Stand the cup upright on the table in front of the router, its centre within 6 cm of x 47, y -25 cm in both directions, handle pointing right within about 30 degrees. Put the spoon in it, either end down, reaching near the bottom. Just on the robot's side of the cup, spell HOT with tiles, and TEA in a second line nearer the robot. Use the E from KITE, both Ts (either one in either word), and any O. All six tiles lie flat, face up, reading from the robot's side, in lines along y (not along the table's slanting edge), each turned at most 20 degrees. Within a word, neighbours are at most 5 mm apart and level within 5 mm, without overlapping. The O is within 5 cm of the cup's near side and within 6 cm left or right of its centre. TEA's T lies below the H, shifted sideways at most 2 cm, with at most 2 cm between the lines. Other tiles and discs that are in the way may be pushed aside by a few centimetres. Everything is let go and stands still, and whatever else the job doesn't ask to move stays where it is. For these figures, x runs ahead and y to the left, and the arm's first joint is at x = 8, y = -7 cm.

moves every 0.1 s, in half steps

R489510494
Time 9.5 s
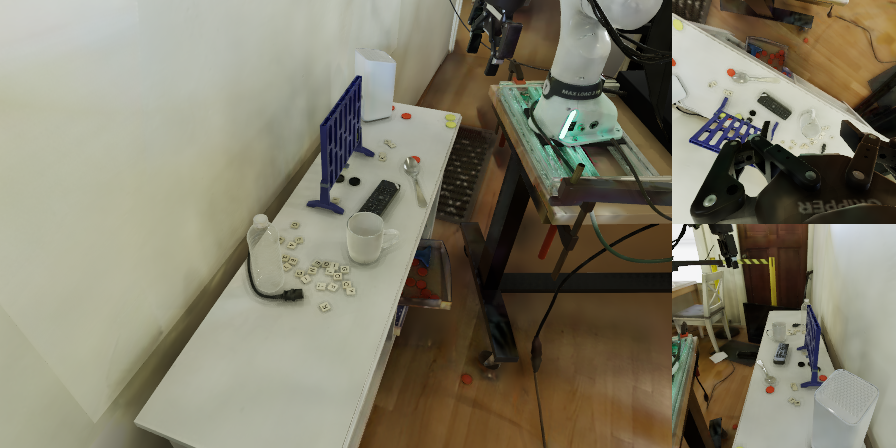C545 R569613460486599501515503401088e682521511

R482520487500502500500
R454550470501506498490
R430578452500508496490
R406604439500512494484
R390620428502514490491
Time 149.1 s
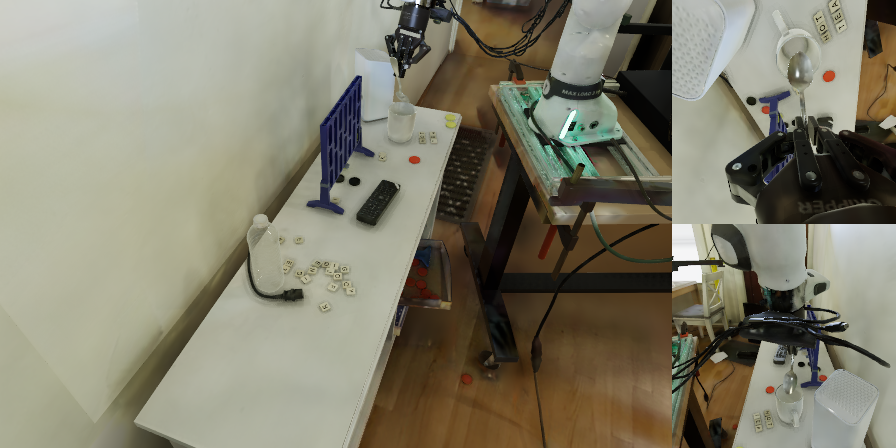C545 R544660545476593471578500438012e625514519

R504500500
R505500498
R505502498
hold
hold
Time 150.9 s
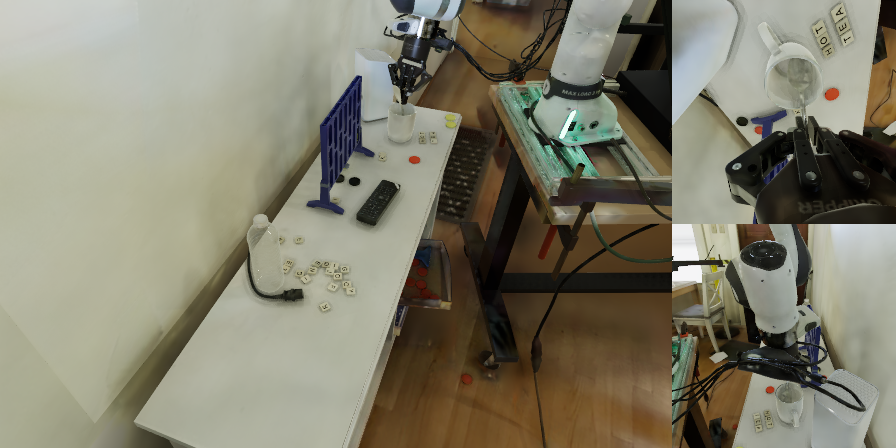C545 R548680544477593472578500437012e609522526

R478534507
R481524506
R483518506
R485516507
R485514505
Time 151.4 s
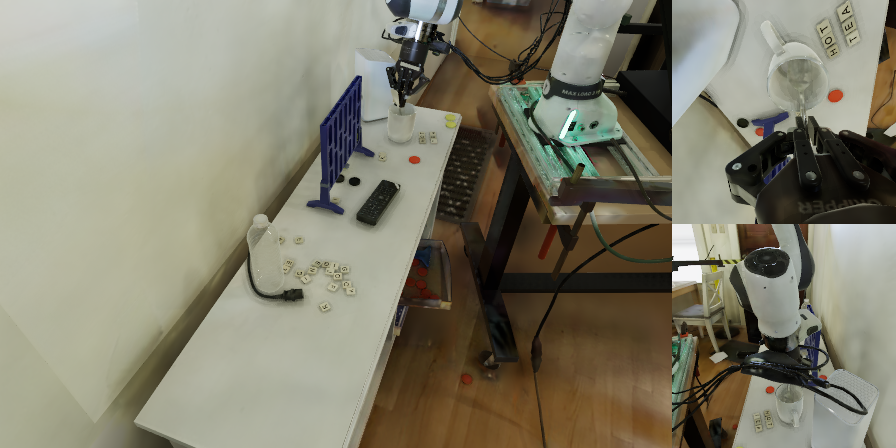C545 R546682545477593472578500438012e606523527

R488514504
R492512503
R495508502
R497504501
hold
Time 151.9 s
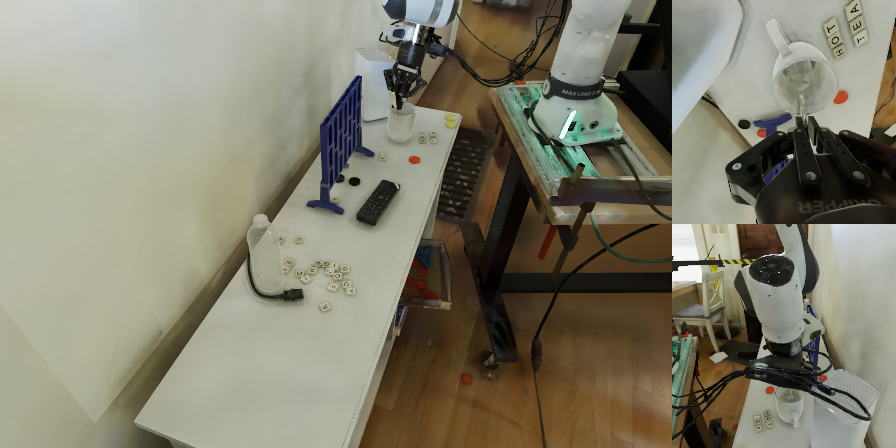C545 R545684545477593471578500438012e604525529

R501496498
R503496499
R503496499
R503496499
R503496499
R503496499
R503496499
R503496499
R503496499500500500520
R503496499500500500520
R503496499500500500520
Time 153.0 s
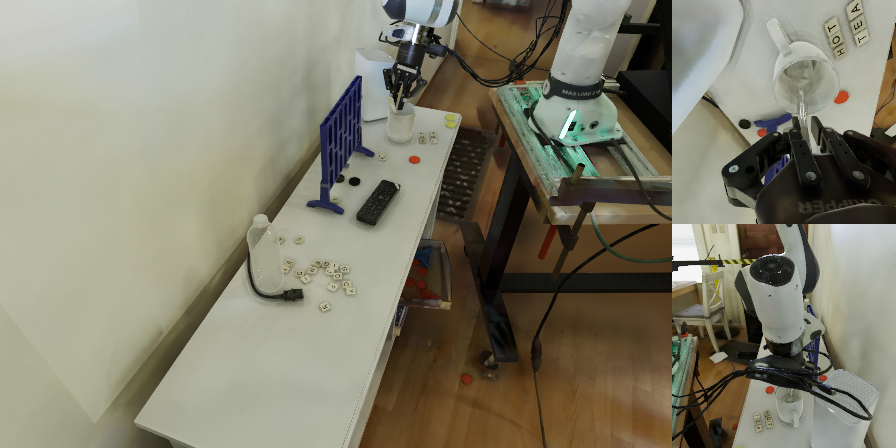C545 R545684545476593471578500438025e604525529

R503496497500500500511
R505498498
R505498498
R505500498
hold
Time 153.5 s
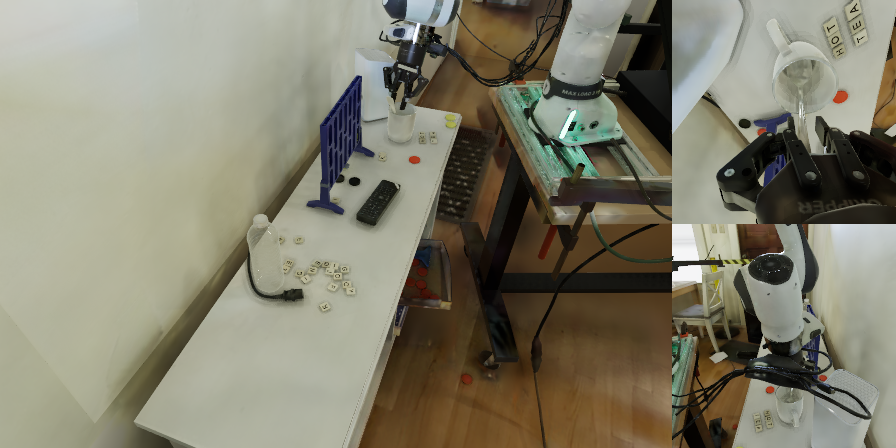C545 R545684545476593471578501438032e605525529

hold
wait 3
R502486505
R505470508
R511428515
R517390517
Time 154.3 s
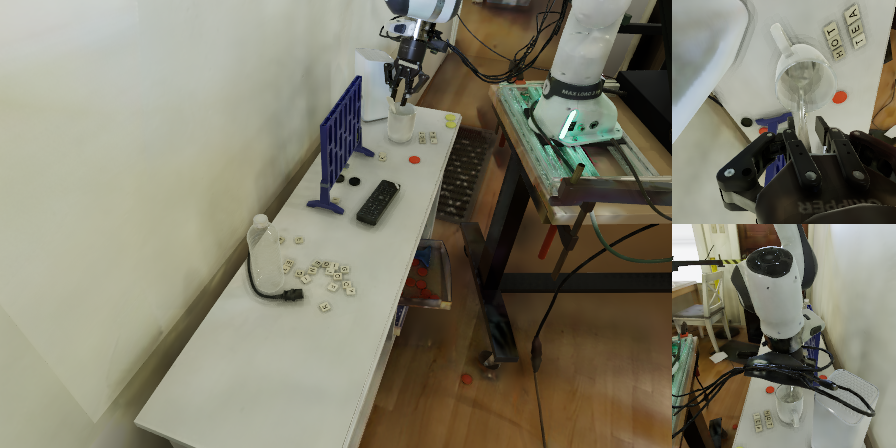C545 R546680547476593472579501439032e608522527

R519366512
R518354505
R519380496
R518412492
R516452491
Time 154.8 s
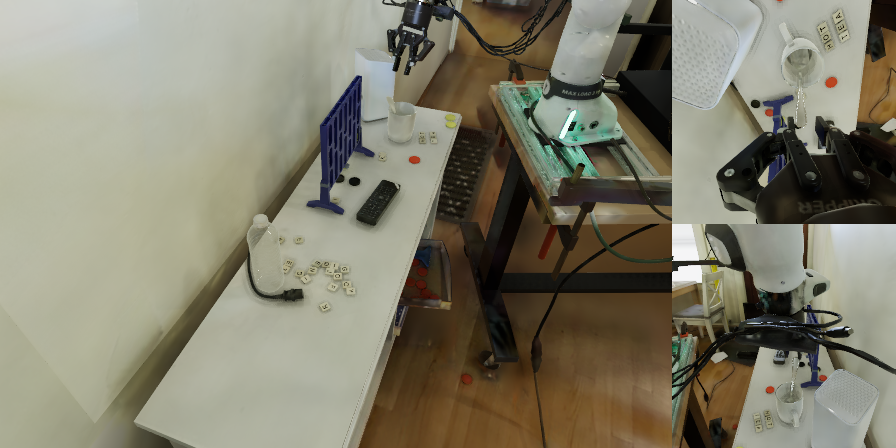C545 R546658550474592471579503439032e626514519

R515482493498502493500
R512498496498502493500
R507504498498502493500
R504504500498502493500
R504502501498502495500
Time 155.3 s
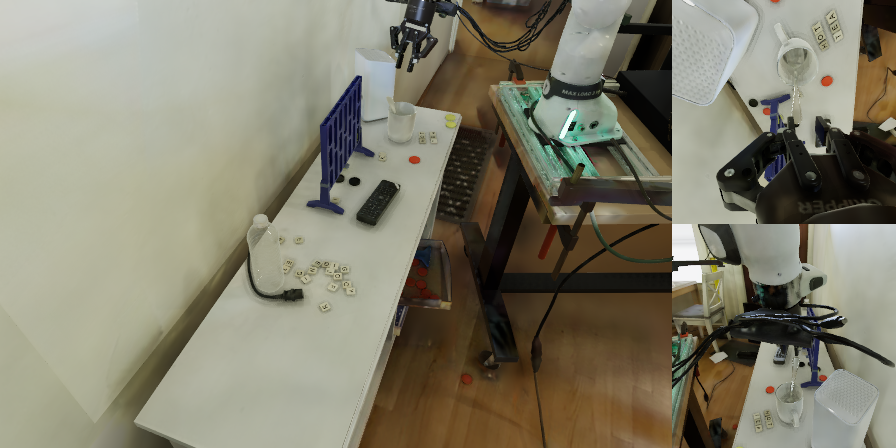C545 R548657549476593471579502438032e629513518

hold
hold
R496500500
R494500500
R494500500
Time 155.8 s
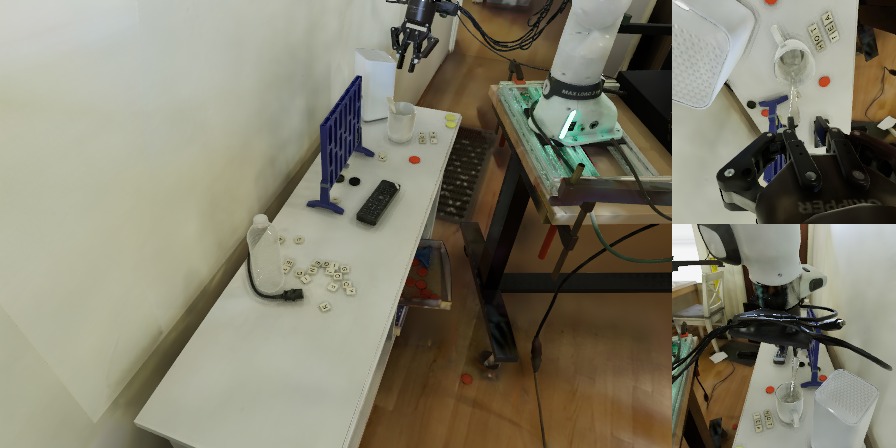C545 R549657549477593471578500438032e629513518

R493500502
R495500502
R497502503
hold
hold
hold
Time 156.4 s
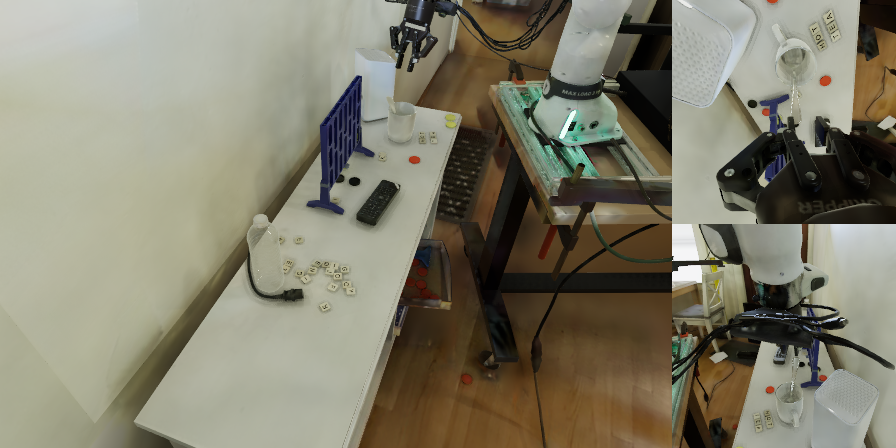C545 R548657549476593471578500438032e629513518

hold
hold
hold
hold
hold
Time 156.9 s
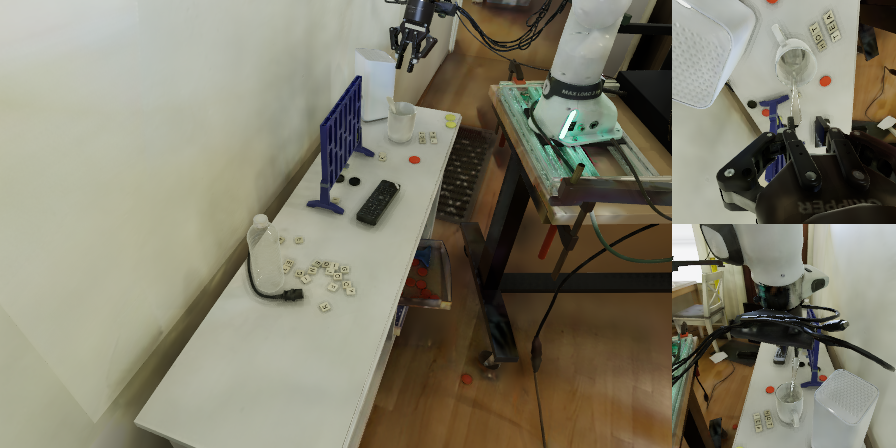C545 R548657549477593471578500438032e628513518

hold
hold
hold
hold
hold
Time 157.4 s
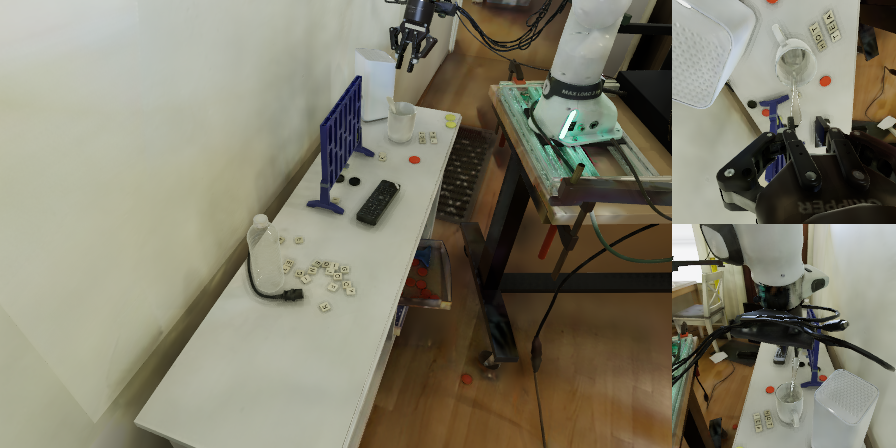C545 R548657549477593471578500438032e628513518

hold
hold
hold
hold
hold
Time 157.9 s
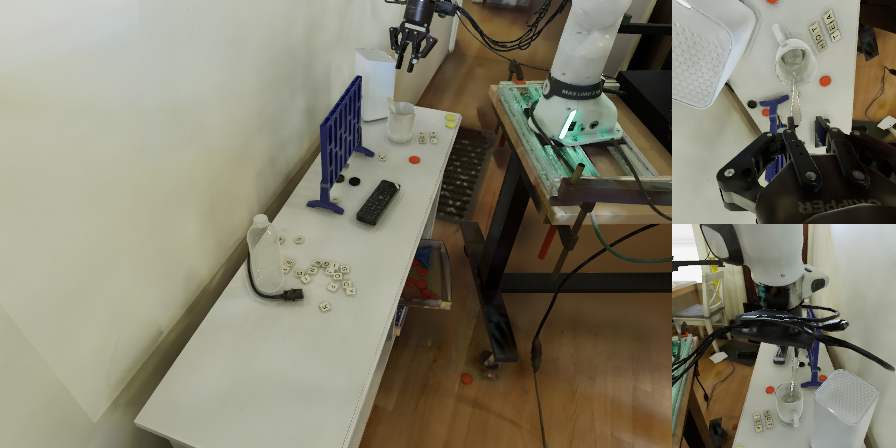C545 R548657549477593471578500438032e628513518

done
